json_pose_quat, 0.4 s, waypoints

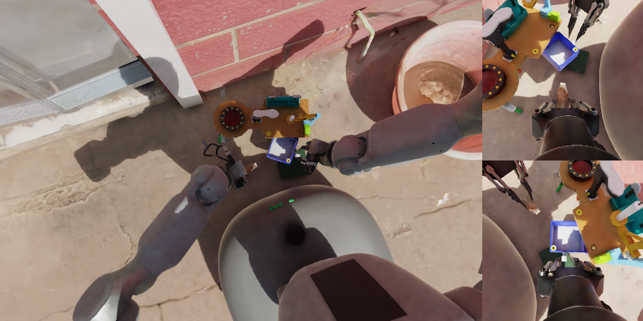R 325 -122 104, 17 22 -96, 81 -58 1, 28. L 328 81 102, 3 -35 -94, -98 -17 3, 29. Camera 312 99 1142, 5 -2 -100, -32 -95 0
{"right": {"position": [0.325, -0.122, 0.104], "rotation": [0.061, -0.879, -0.454, -0.128], "gripper": 0.028}, "left": {"position": [0.328, 0.081, 0.102], "rotation": [0.125, 0.754, -0.632, 0.127], "gripper": 0.029}}

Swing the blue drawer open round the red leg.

{"right": {"position": [0.308, -0.156, 0.124], "rotation": [0.078, -0.831, -0.538, -0.119], "gripper": 0.029}, "left": {"position": [0.333, 0.058, 0.129], "rotation": [0.112, 0.755, -0.636, 0.114], "gripper": 0.000}}
